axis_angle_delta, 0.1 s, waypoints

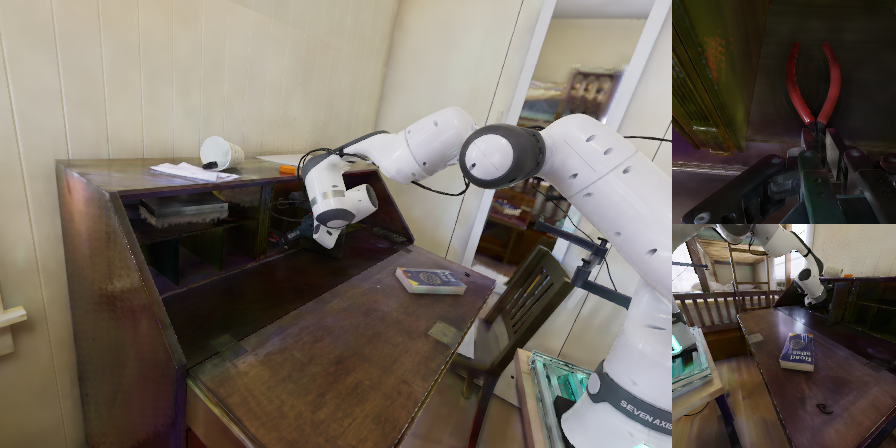R 817 -249 33, 76 -10 -64, -14 -99 -2, 15. Camera 349 594 448, 32 -89 -33, -91 -39 16

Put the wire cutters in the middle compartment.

position: 2.6 -0.9 -0.6; rotation: -0.66 -0.45 -0.60 1.5; gripper: 0.0
